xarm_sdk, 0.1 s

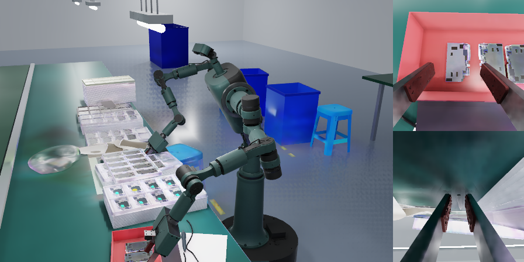R 630 -117 17, 69 16 -70, -22 98 1, 17. L 640 820 77, 54 1 -84, 3 -100 0, 60. Base. Head 11 62. Camera 640 1836 871, -14 -93 -34, -99 15 0
right.set_servo_cartesian([630.5, -116.7, 17.3, 179.3, 45.4, -168.0])
right.set_gripper_position(171)
left.set_servo_cartesian([639.9, 820.5, 77.5, 179.7, -32.9, 2.0])
left.set_gripper_position(596)
base.move(0.0, 0.0, 0.0)
head.move(11.1, 62.0)

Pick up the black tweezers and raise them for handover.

right.set_servo_cartesian([633.8, -117.8, 17.0, 179.5, 45.8, -168.0])
right.set_gripper_position(168)
left.set_servo_cartesian([639.9, 820.5, 77.4, 179.6, -32.8, 2.1])
left.set_gripper_position(595)
